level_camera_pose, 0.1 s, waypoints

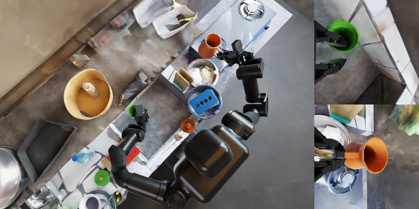R 422 1123 560, -49 70 51, 72 0 69, 16. L -116 1367 207, -5 82 57, 99 -1 10, 35. Camera 1472, 0 98 19, 100 0 0
R606781390451570551572500569016 L471842302495582557599499510035

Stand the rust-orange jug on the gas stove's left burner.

R610784396451571551573500569000 L471842302494582557599500510035
